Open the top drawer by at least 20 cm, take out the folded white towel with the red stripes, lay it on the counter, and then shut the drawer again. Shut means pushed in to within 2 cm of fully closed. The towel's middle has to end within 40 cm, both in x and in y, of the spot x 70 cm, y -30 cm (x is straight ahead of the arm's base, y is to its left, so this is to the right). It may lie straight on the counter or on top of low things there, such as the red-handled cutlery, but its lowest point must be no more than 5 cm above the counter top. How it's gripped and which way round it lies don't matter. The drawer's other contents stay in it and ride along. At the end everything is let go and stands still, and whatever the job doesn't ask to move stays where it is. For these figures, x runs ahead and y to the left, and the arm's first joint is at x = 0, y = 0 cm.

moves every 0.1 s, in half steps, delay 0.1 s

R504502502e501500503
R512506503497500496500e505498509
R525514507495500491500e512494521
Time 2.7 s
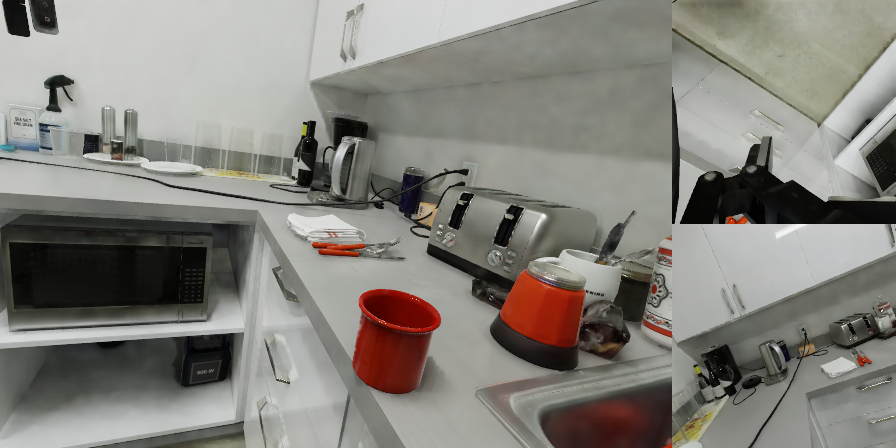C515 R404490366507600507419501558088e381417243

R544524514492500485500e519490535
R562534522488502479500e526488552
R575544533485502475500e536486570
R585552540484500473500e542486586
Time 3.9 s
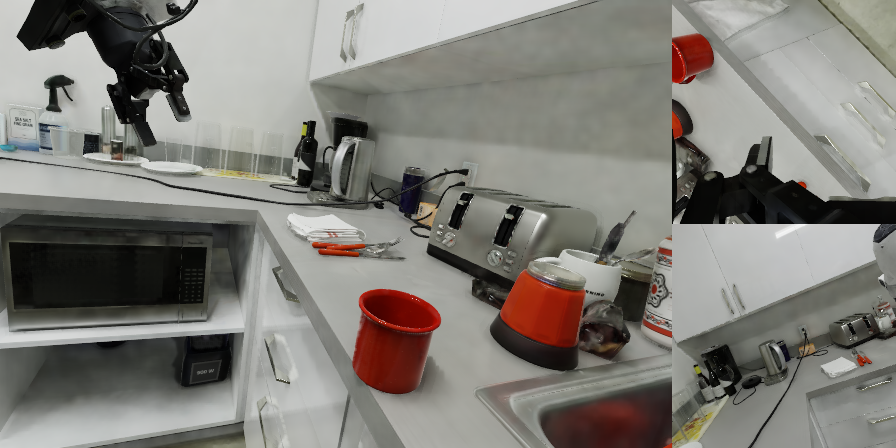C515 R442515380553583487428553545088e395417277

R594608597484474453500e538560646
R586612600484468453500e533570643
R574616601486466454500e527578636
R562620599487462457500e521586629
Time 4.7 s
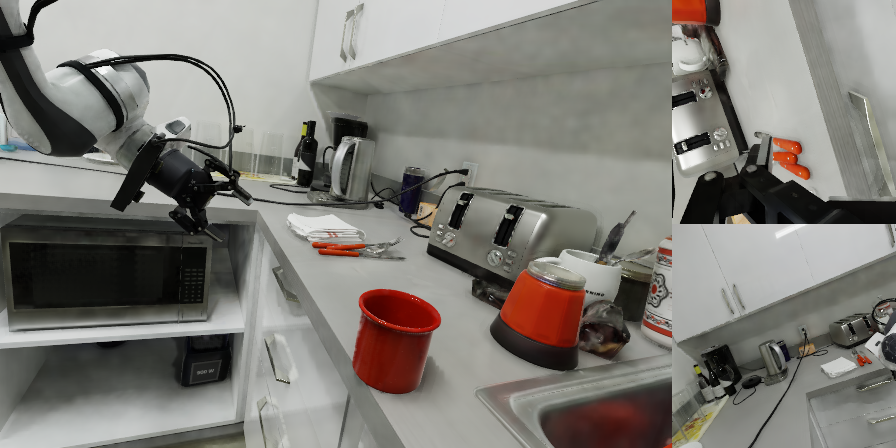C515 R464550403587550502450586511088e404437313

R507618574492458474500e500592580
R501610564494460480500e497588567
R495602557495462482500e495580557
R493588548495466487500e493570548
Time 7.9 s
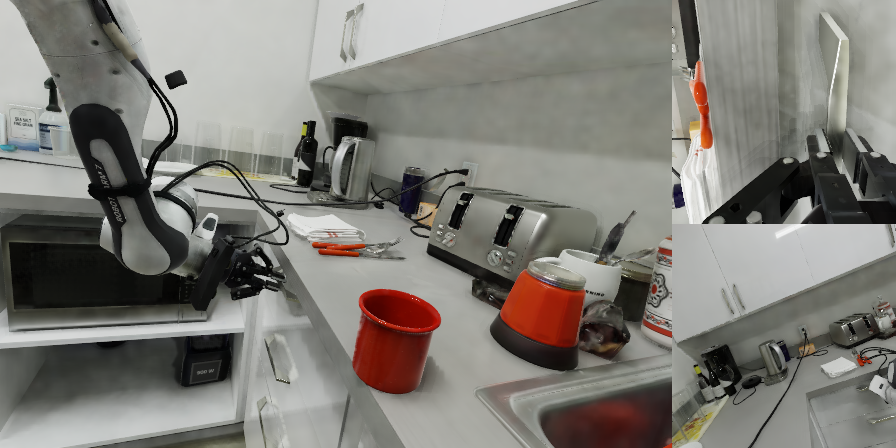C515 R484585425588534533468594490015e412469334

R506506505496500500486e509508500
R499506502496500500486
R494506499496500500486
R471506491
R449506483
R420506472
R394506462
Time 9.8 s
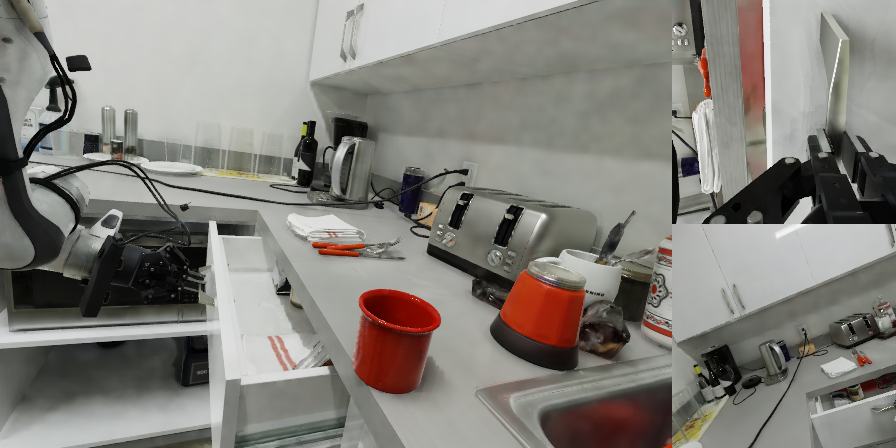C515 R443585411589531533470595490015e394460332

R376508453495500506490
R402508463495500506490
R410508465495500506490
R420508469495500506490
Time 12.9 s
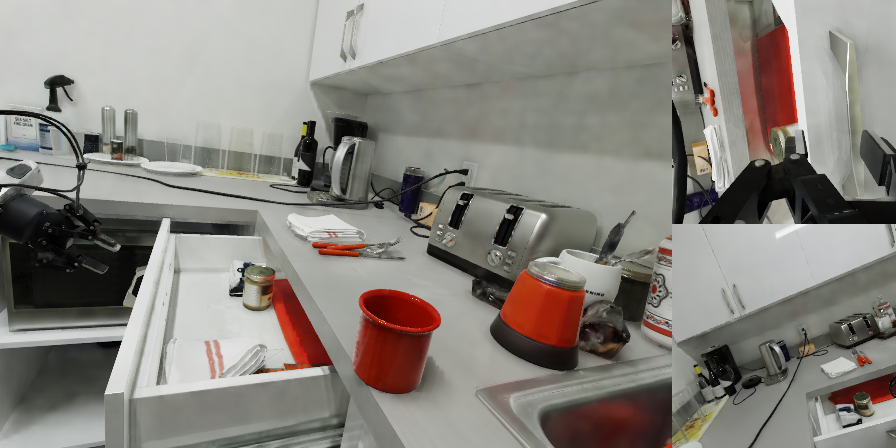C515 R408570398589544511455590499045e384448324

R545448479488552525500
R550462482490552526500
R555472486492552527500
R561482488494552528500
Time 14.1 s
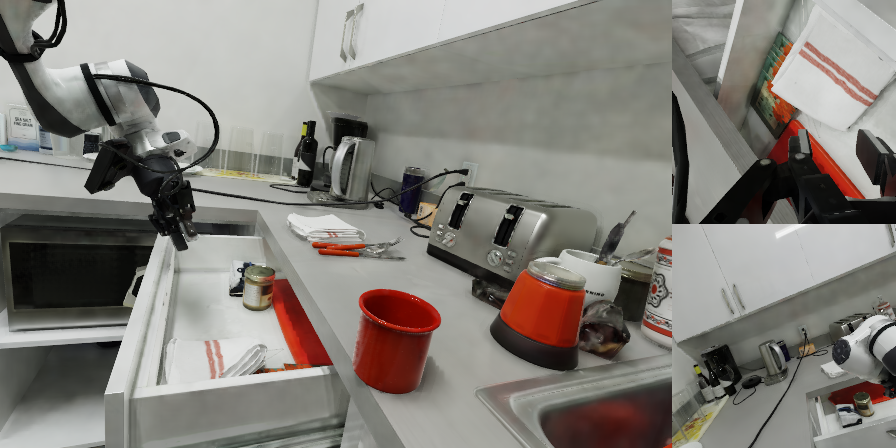C515 R442560399555573459444569547039e406449324

R556528508506550529500
R547548509509550528500
R540566510510550527500
R523584508510546522500
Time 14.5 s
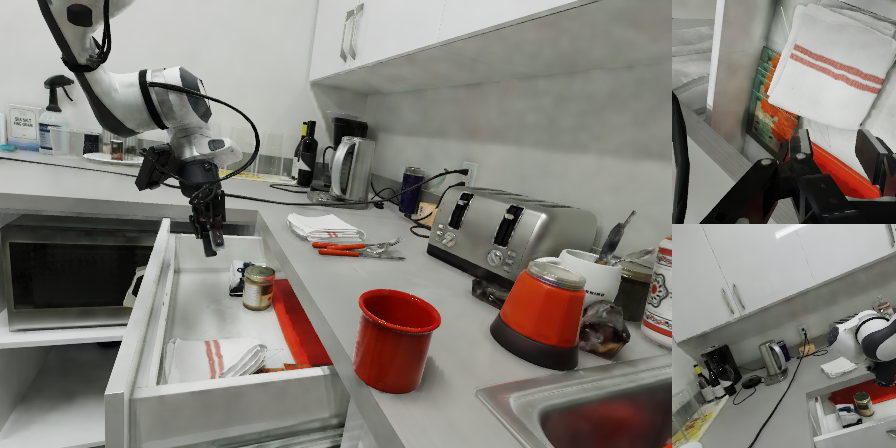C515 R454564400537580453451560564039e414455326

R507590510509540519500
R495588511509532518500
R489574510508526517500
R487552509505520513500
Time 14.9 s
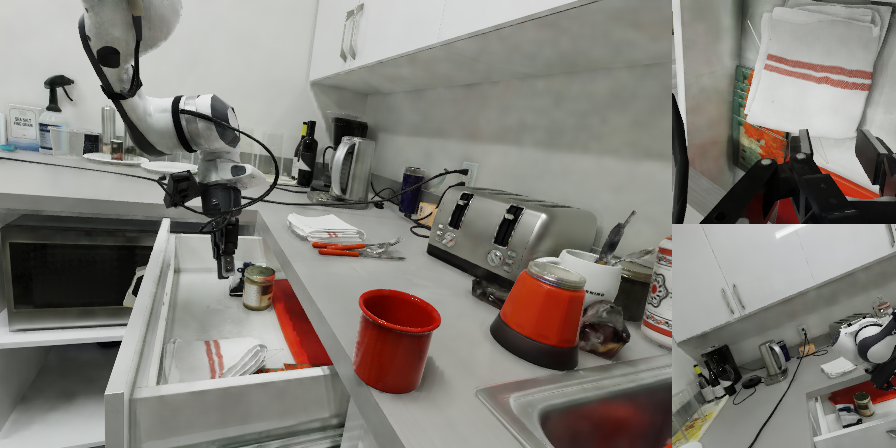C515 R459576400525584452461554574039e420463328

R486540507505516513500
R486532507505514513500
R485530504505512513500
R486528502503512512500
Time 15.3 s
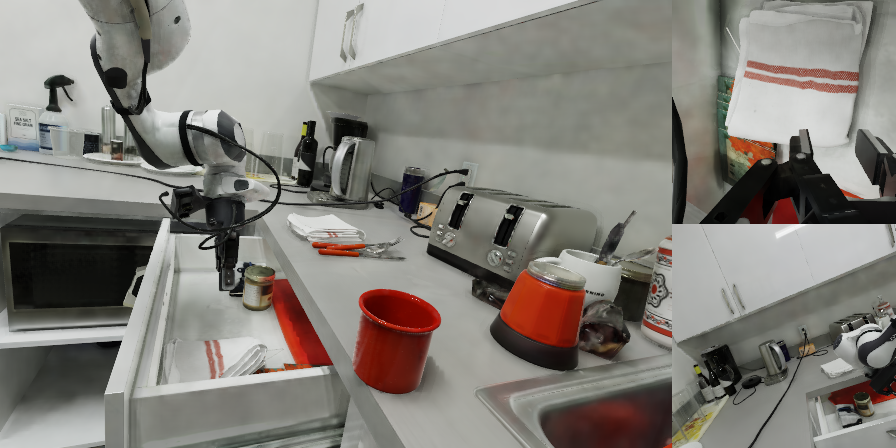C515 R459582401521586453465552578039e422468330

R486528502503512512500
R486526502503512512500
R486526502503512512500
R486524502503510512500
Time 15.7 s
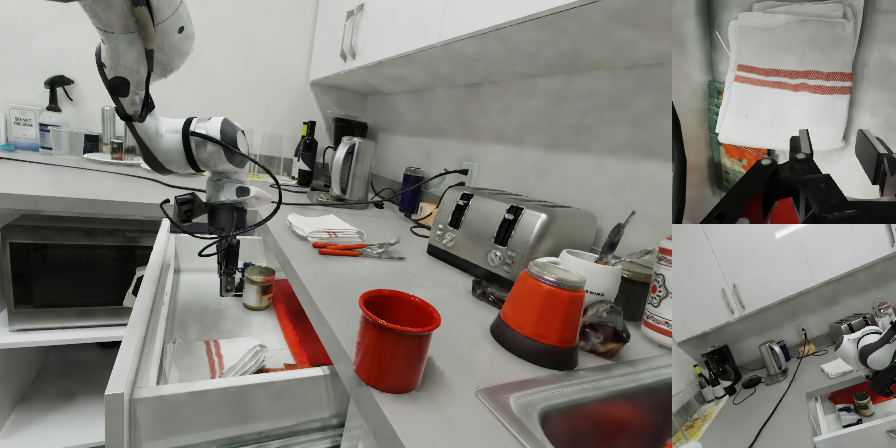C515 R459585402518586453467550580039e423469330

R484518501501508512500
R485512500501506512500
R482508500501506512500
R482506500501506512500
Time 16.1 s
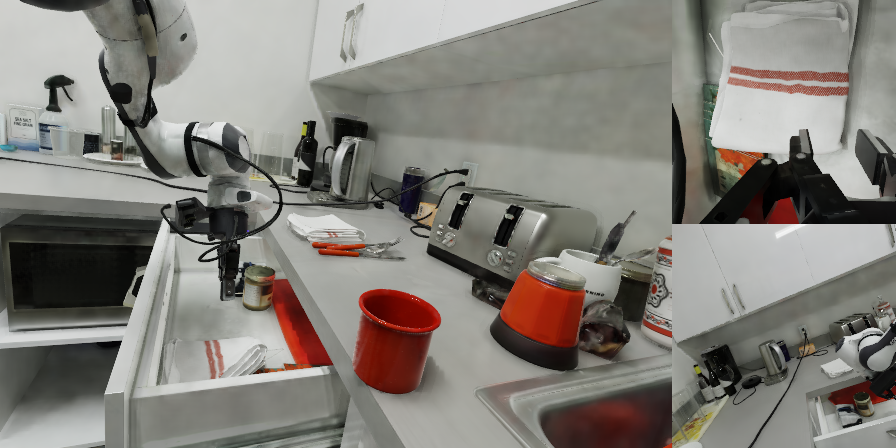C515 R460587402517587453468550581039e423471330

R483506499499506511500
R483506499499506511500
R487504499500504509500
R490502498499502506500
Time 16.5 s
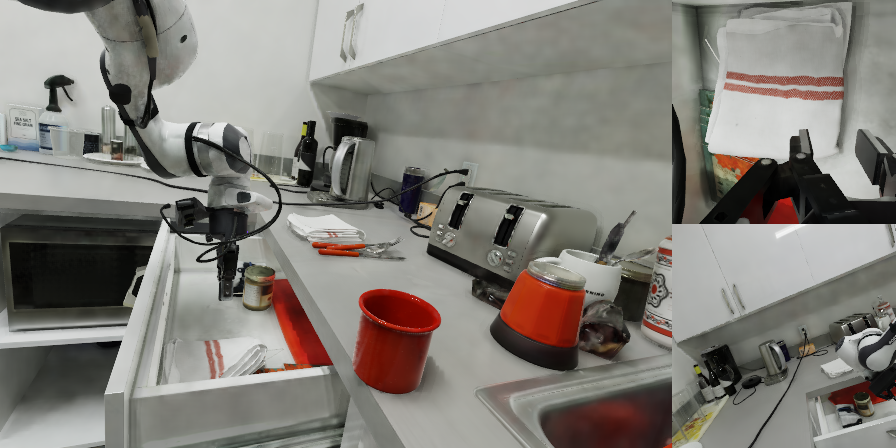C515 R458587402515587454468548582039e424471330

R495500497
R495498497
R496498498
R499498497
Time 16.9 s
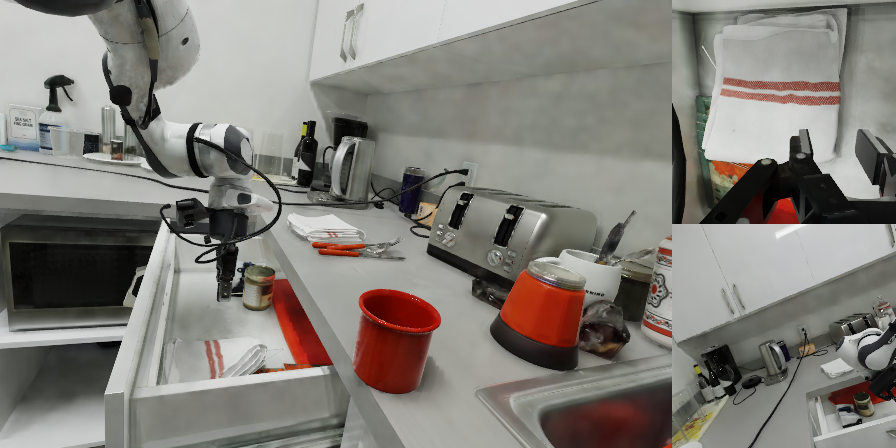C515 R458588402512588454468548582039e424471330

hold
hold
hold
hold
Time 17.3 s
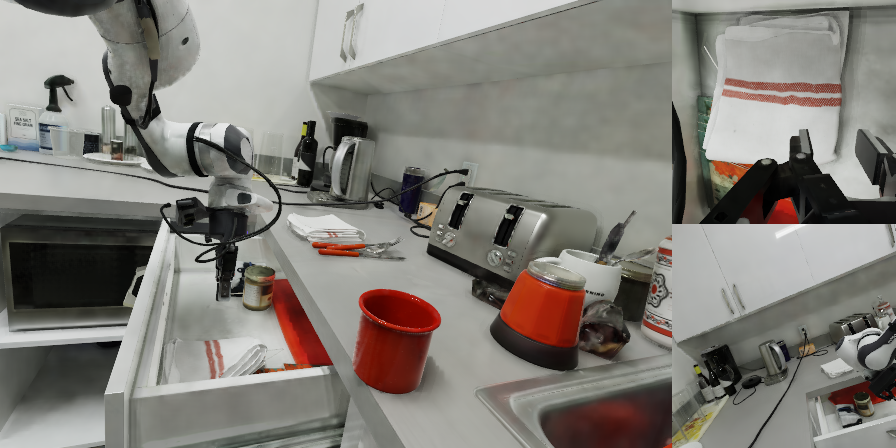C515 R457588402512588453468548582039e424472330

hold
R502518496
R502538492
R503562488
R506578487
R510586489
R513588491
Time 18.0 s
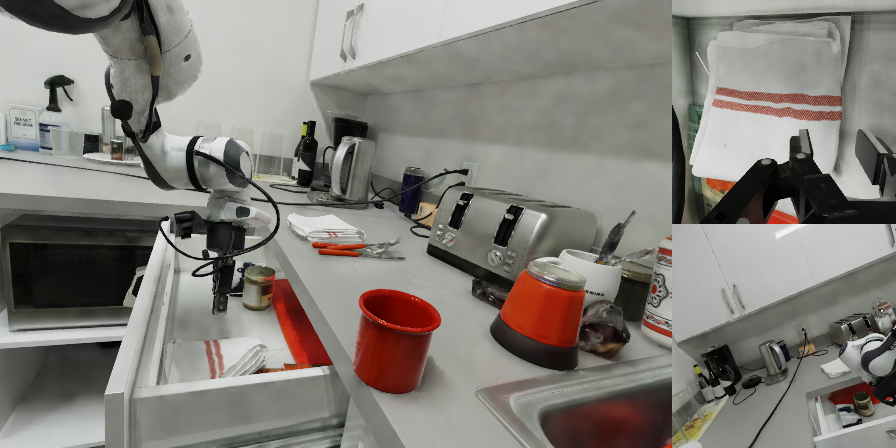C515 R457595399510587452467549581039e425475331

R518570486503500495500
R524554482503500493500
R526532481504500491500
R527516480504498491500
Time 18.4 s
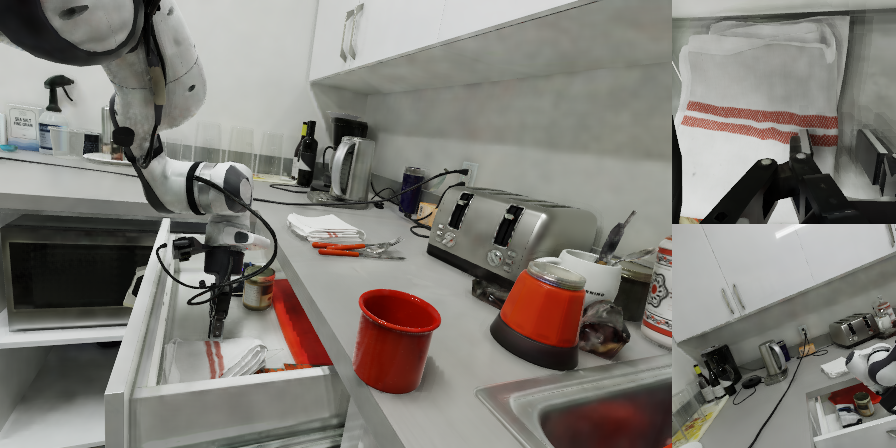C515 R457606396508587452466548581039e427480331

R521506483504498491462
R518504486502498490462
R515504487502498490464
R511504490502496490474
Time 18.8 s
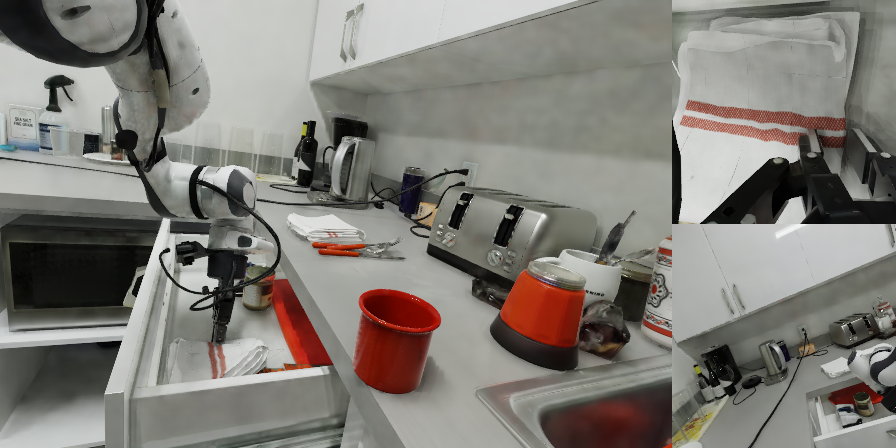C515 R459607395508587452467548581020e428480331

R509506491504496491481
R508506493504496491482
R506504492502498492482
R507504490502498492490
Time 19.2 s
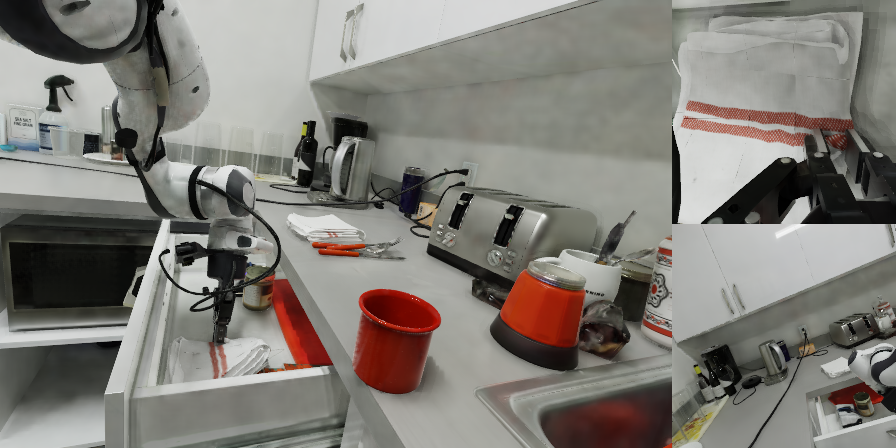C515 R459607395509588453467548581019e428480331

R507504490502498492490
R506504492501498494490
R506504492
R509480486508500497490
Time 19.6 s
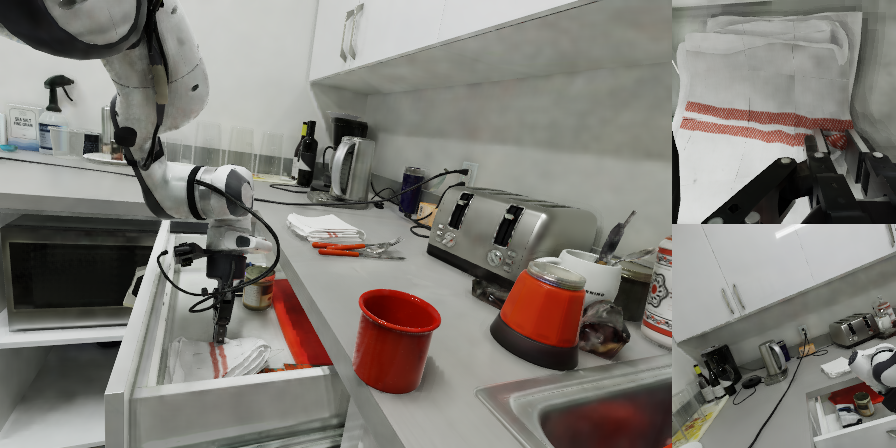C515 R459607395510588453467547582019e428478330

R511458481515500500490
R515424467529502505490
R517392453537502511490
R513372438544502514490
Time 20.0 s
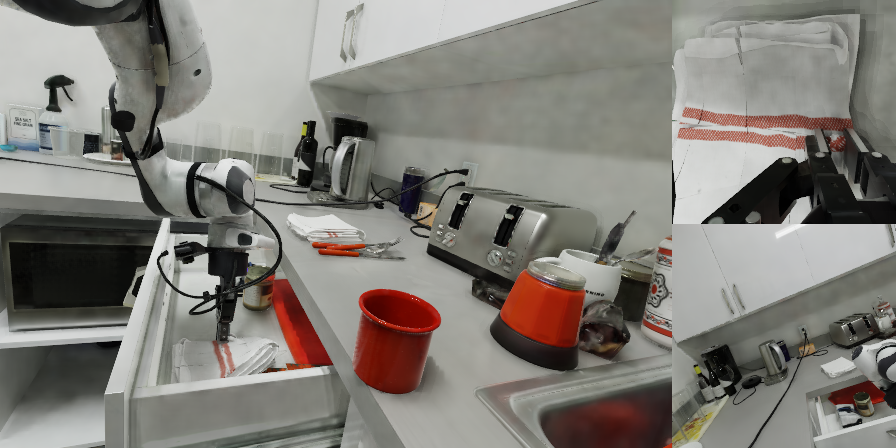C515 R461604395510592462467539586017e430471326

R509364425547500517484
R502368415549500518485
R497376412549500518485
R496376414549498518490
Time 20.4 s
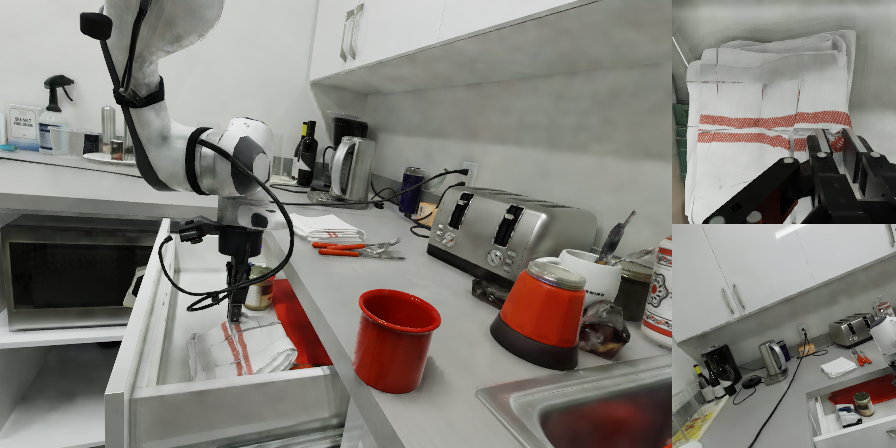C515 R466588389502599487467513593016e436450309

R496372419549498518490
R500358425548498516490
R503346431547498513490
R506338439542498509490
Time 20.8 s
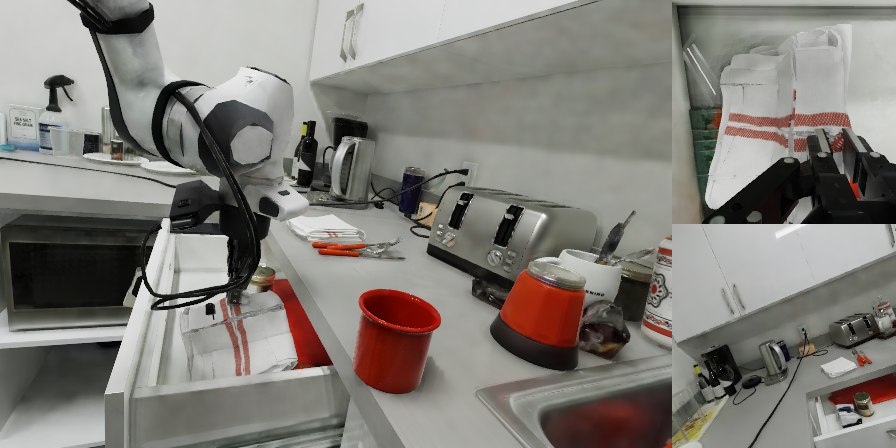C515 R467572379491599513468485593016e434434289

R507332446537498506490
R506332454532496502490
R503332460528496502490
R501328465526494501490
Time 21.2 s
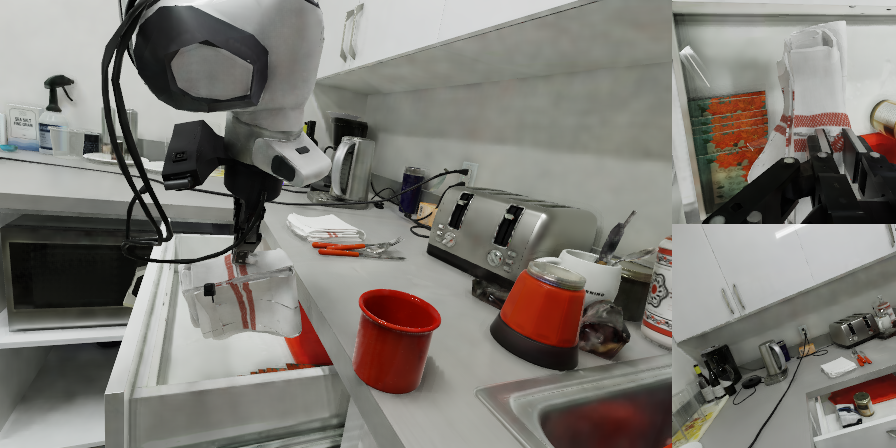C515 R470550371485593534472463588016e420422275

R500324471528494502490
R499328479529494500490
R498332486529494500490
R494374499522494499490
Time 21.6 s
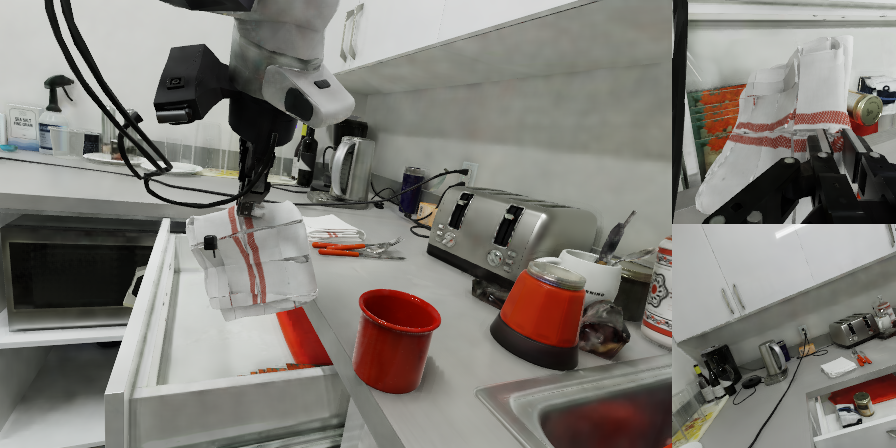C515 R472529364482588545474452584015e398417275

R487414514516494499490
R484446526512492499490
R482464529511492501490
R485468528511492501490
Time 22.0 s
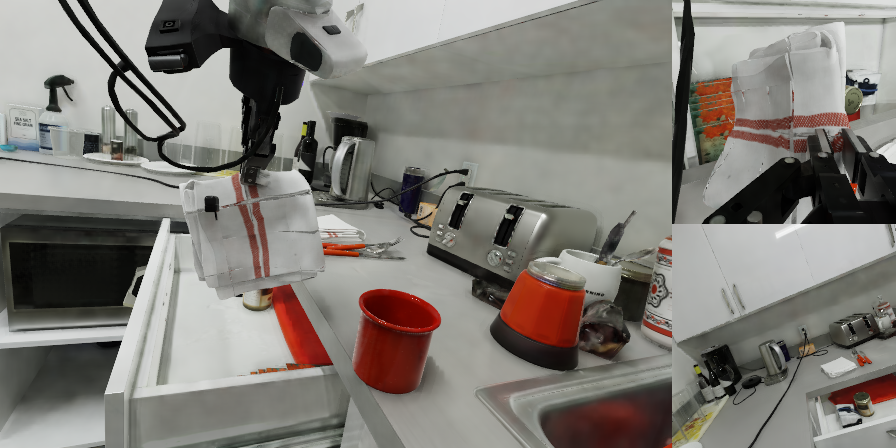C515 R473520362483586548473449582015e388417275

R487470527511494501490
R492470523509494500490
R494476517505496498490
R498484510
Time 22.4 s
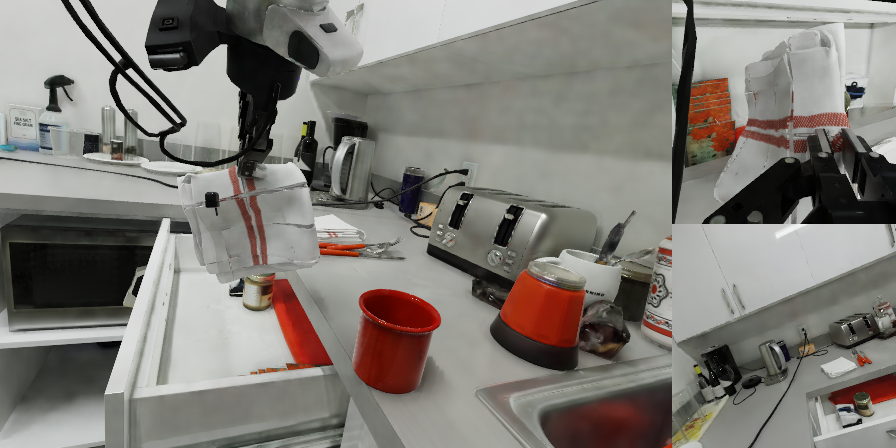C515 R471517364481584551472446579015e388417275

R500492504
hold
hold
R503504499
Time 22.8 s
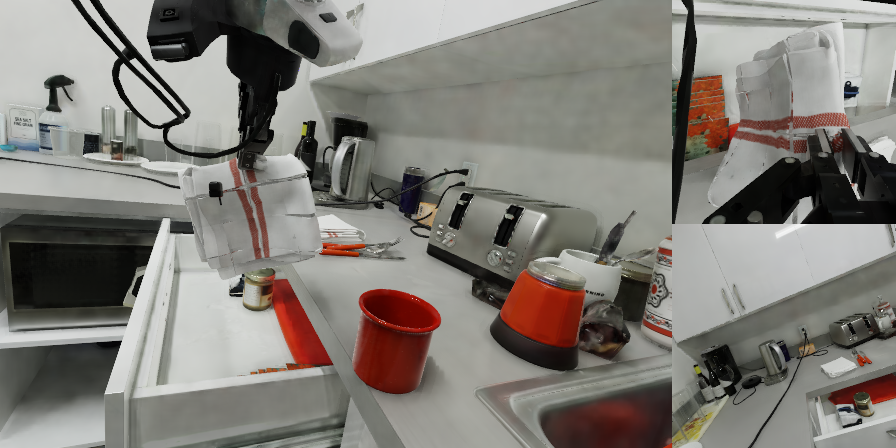C515 R471515365481584552470445578015e387417275

R501504498
hold
hold
hold
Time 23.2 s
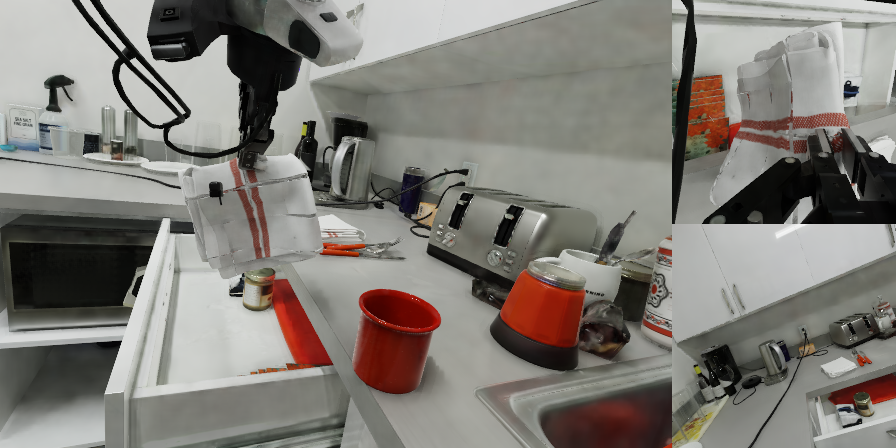C515 R471515365481584552471445578015e387417275

hold
hold
hold
hold
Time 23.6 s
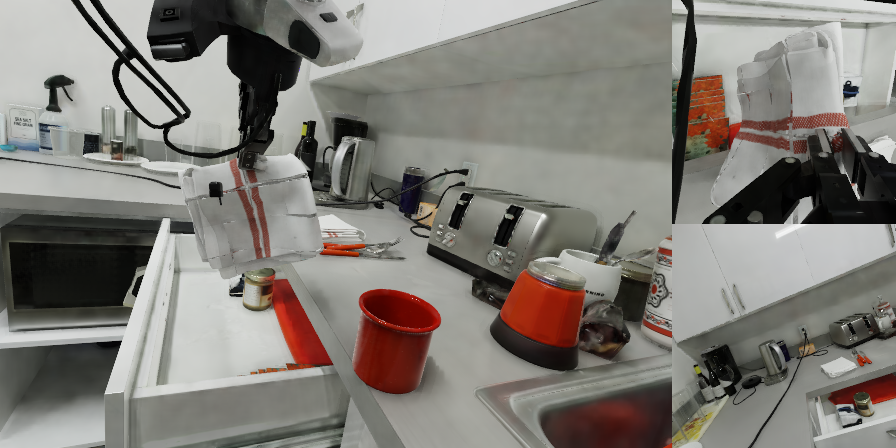C515 R471516365481584552471445578015e387417275

hold
R531502504
R562504505
R568502505
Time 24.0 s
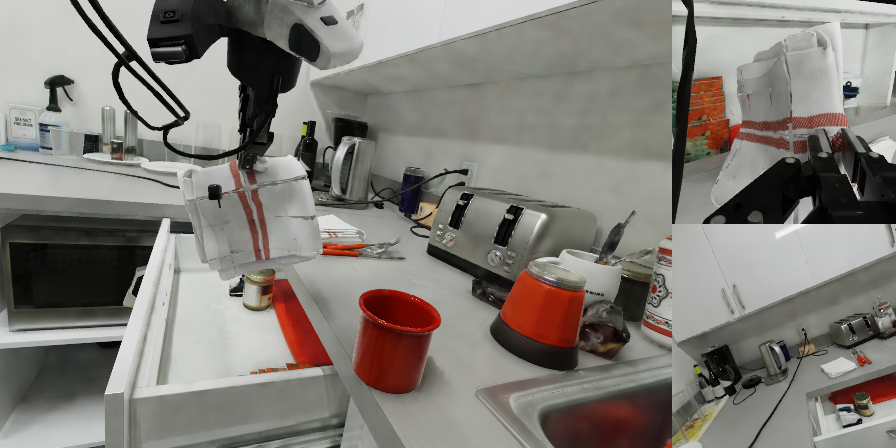C515 R471516365481583552471445578015e388417275

R587504507503500499490
R599504511
R609504513
R591502514
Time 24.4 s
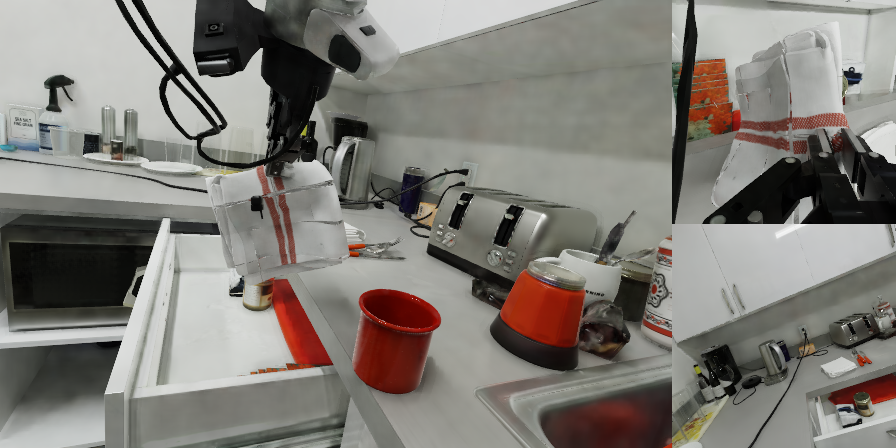C515 R481516365482583553471444578014e398417274

R592502516502500501490
R598502517
R607502517501502498490
R588500515
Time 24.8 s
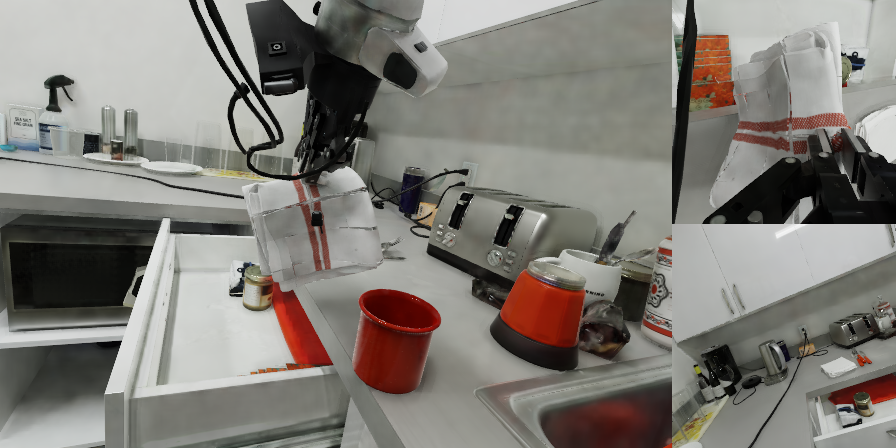C515 R493517366481582554470443576014e412418271

R592502516
R596502516
R606500519501504498490
R588500519
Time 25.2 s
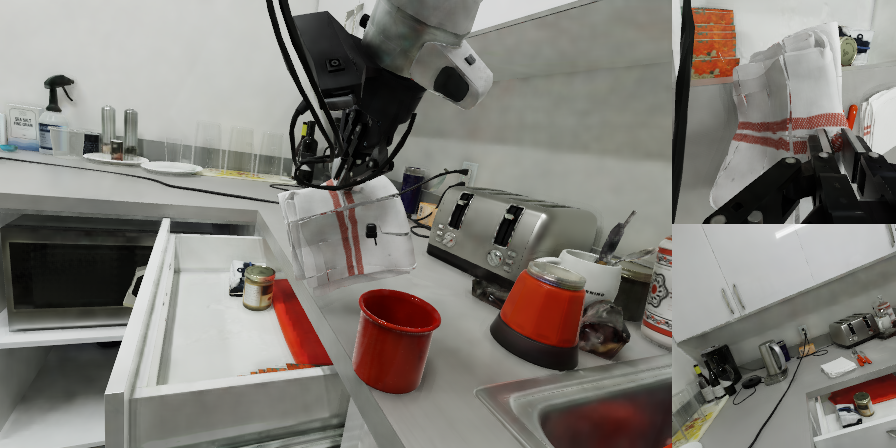C515 R507518366481581555469442575014e425422269

R590506524
R593510528
R601512534496502498490
R581510529
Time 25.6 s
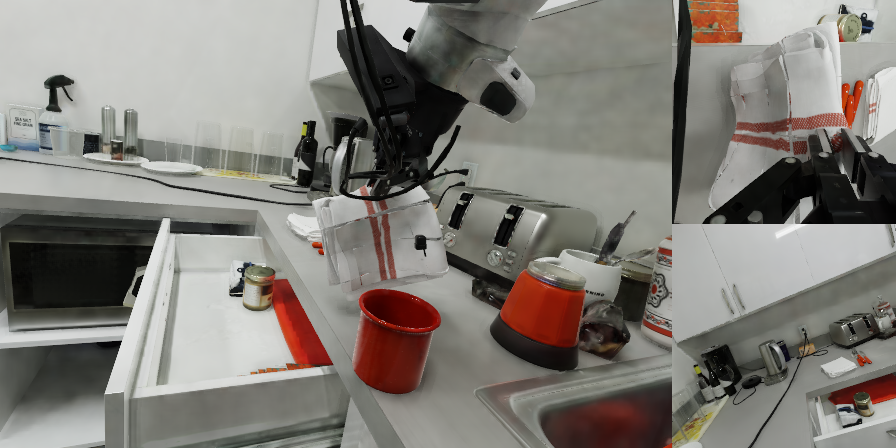C515 R517519368482581556469441575014e434427269

R564524547496502498490
R546536561493504497490
R540544576492504494490
R527550585489504490490
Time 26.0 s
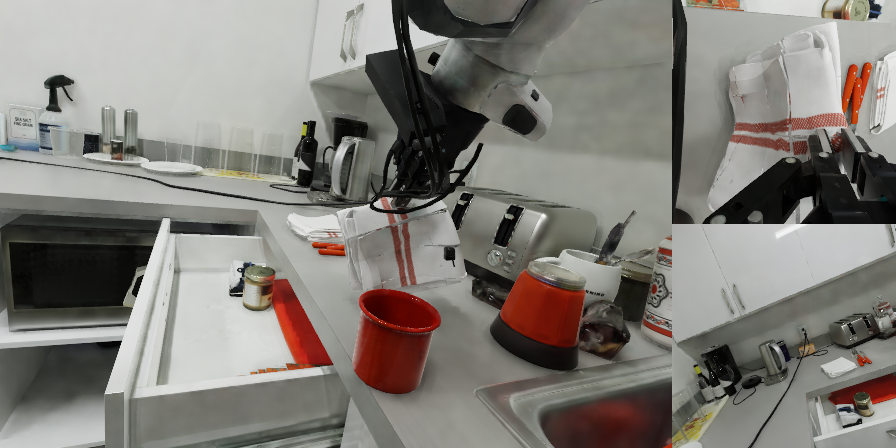C515 R525523375483582555468443575014e443434272

R515554586485506489490
R505558584484506488490
R507542561487506490490
R506544558484508488490
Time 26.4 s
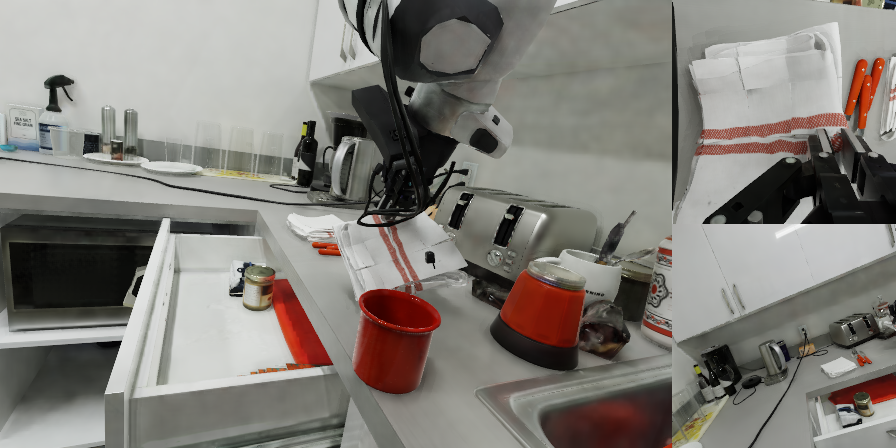C515 R523531386485585550465448578014e447439278

R507546556480508486490
R504554563474508484490
R505542555480508486490
R503546559476508485490
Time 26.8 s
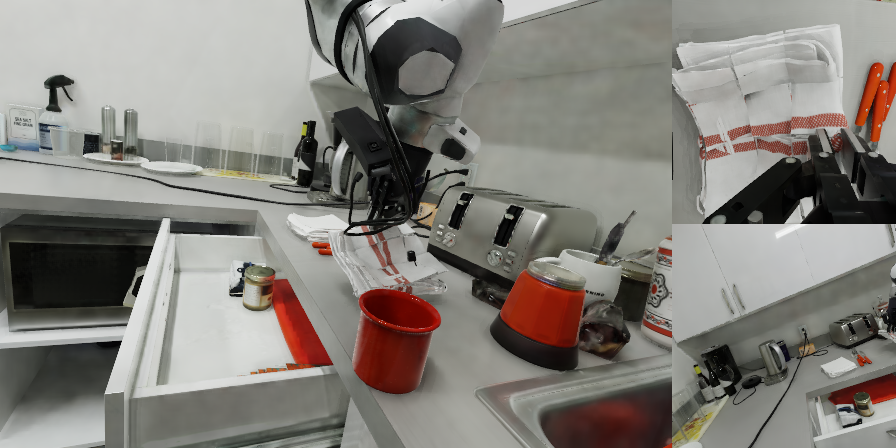C515 R521538393490590542464457583014e447442285

R506552558474508481490
R505556560470510479490
R500564566467510480490
R497568569467510480490
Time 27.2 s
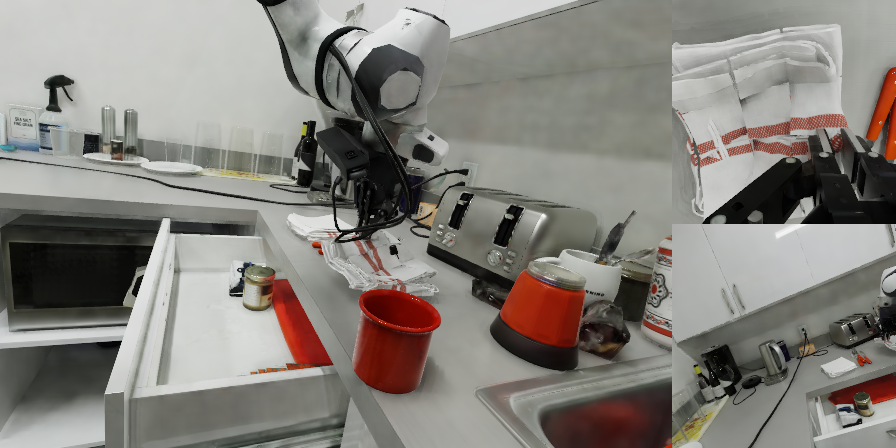C515 R518546401497595530462471588014e446447295

R503556554472508485490
R508552548474508486490
R515550540474508486490
R519538526482508487531
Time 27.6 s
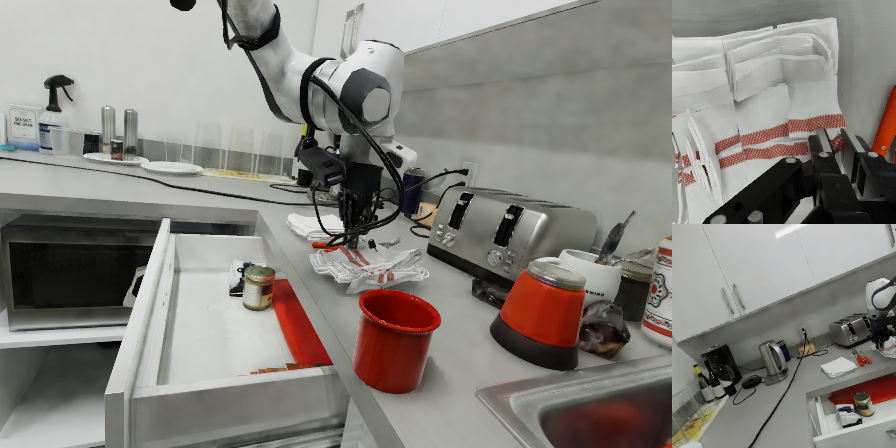C515 R515554409504599516462486592014e445454306

R519528520489508490531
R518510508494506493531
R518494500494506493522
R504464491494506493512
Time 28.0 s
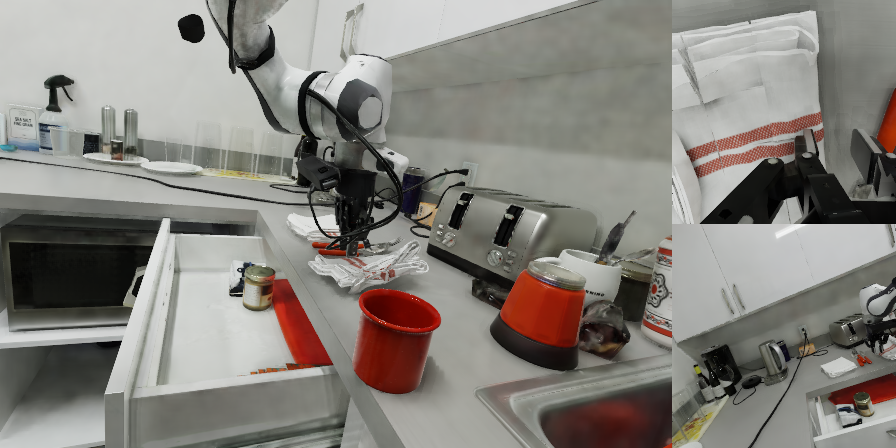C515 R515557412506599512463491592037e444459310

R490442489494504495500
R458422476495504496500
R432408466495504496500
R435430463495504496500
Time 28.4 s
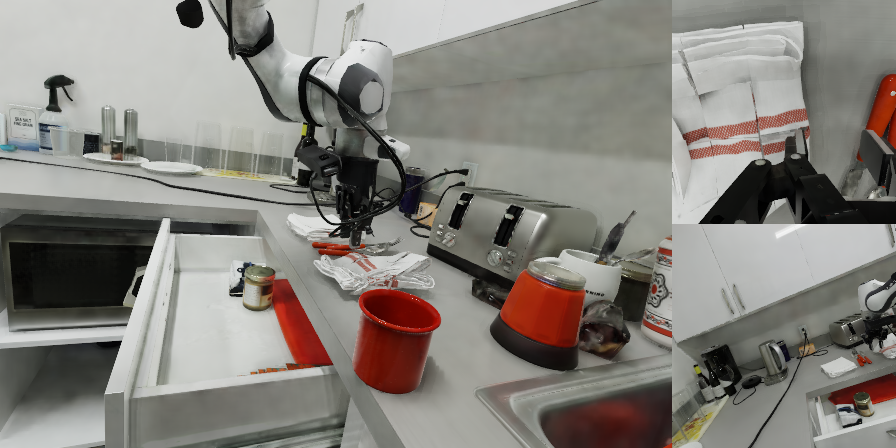C515 R514551413507599512463491592045e443456309

R451456464495504497500
R471482467495506497500
R484498473495506497500
R492502479496506498500
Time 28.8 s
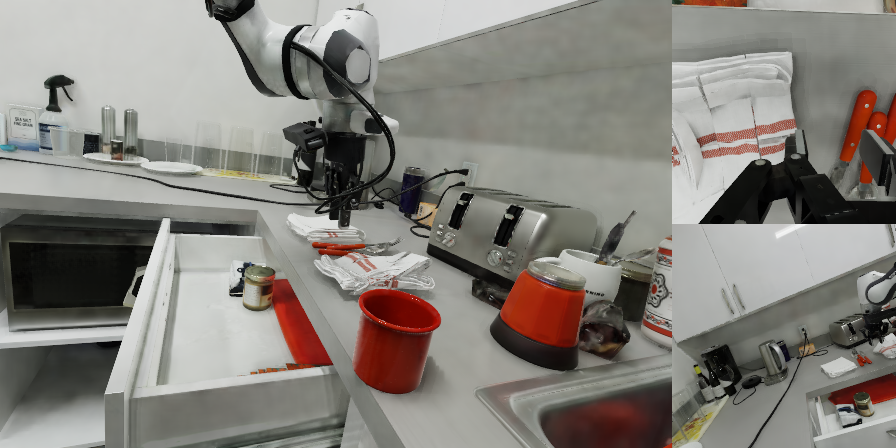C515 R507543411508599511463492592045e439448306

R495500482496504498500
R500494487
R500492491
R499494497
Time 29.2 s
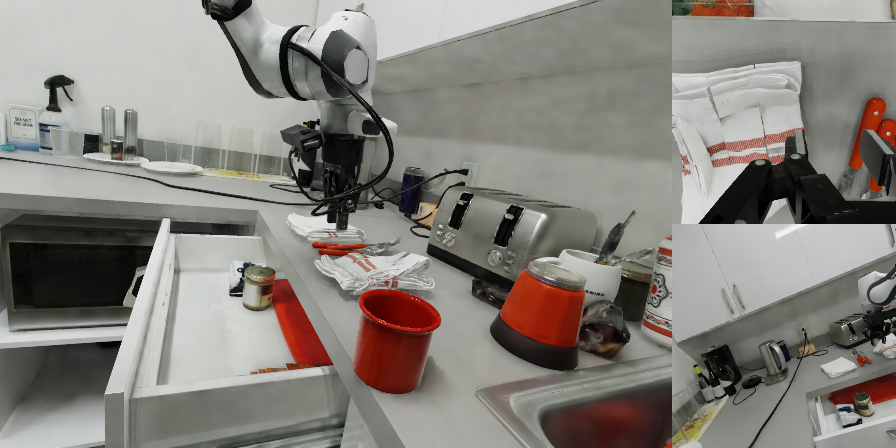C515 R507544408508599510464494593045e438447305

hold
hold
R501502503
R503502504
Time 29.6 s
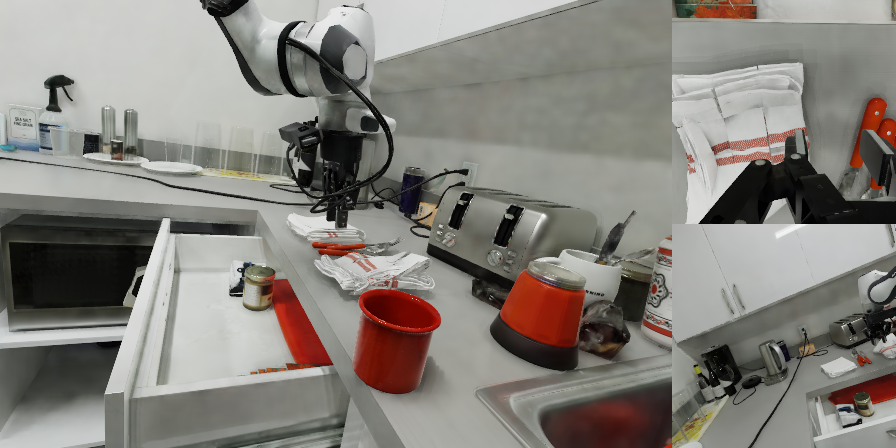C515 R506543408509599509465494593045e438446305

R503502504
R503502504
R503502504
R503502504
R503502504
R502502505
R502502505
R502502505
R503502504
R503502504
R503502504
R503502504
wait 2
R472506498502500496500
R443512494502500492500
R426516488502500490500
R406514474501502489491
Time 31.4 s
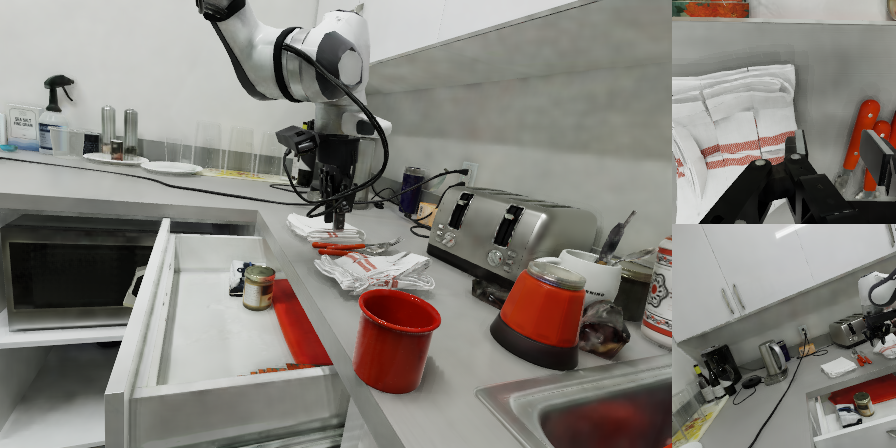C515 R504545410510599511464493593045e437446305

R398508463500504487491
R393506455500504487492
R416500454499504488500
R417500450499504488495
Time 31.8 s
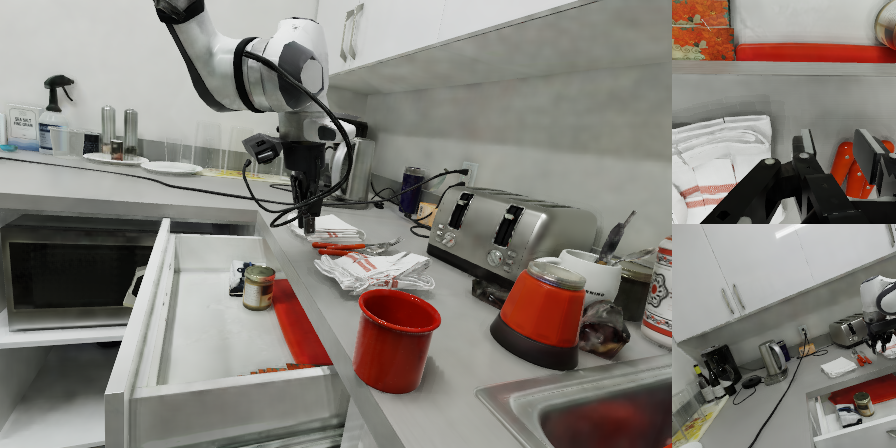C515 R491549411515598513463493593035e432441304

R420500449500504487495
R411504450500506485495
R426502455499506488500
R424502454501506489495
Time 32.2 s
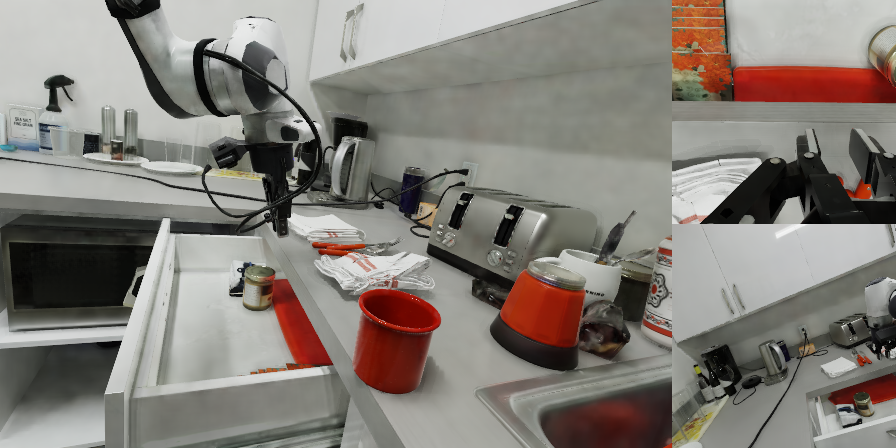C515 R479552409520597514462494592030e426436302

R424500456501506487495
R417502455502504486500
R432500457501504487500
R429498458501506489495
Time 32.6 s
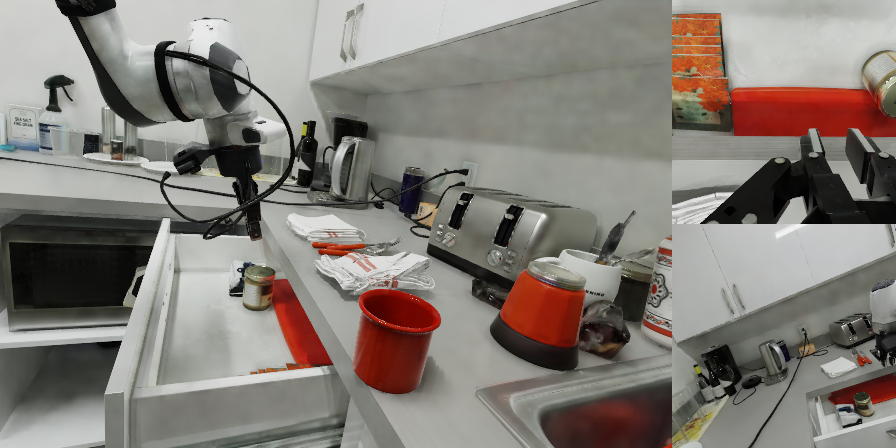C515 R467554407525596515462496592025e421433301

R427498457501506487495
R418502458504506486500
R434498461503506488500
R433500460502506490495
